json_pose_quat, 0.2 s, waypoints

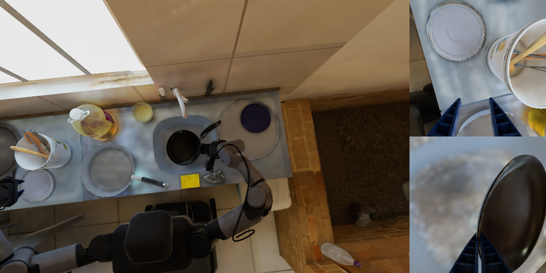R 395 -229 182, 10 49 -86, 17 85 50, 3. L 289 604 391, 20 19 -96, 97 -14 17, 35. Camera 280 -240 1453, 14 -2 -99, -10 -99 0
{"right": {"position": [0.395, -0.229, 0.182], "rotation": [0.025, 0.096, 0.961, 0.260], "gripper": 0.003}, "left": {"position": [0.289, 0.604, 0.391], "rotation": [0.006, -0.744, -0.654, -0.138], "gripper": 0.035}}

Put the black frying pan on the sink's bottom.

{"right": {"position": [0.404, -0.195, 0.177], "rotation": [-0.017, -0.013, 0.963, 0.268], "gripper": 0.000}, "left": {"rotation": [0.006, -0.748, -0.649, -0.137]}}
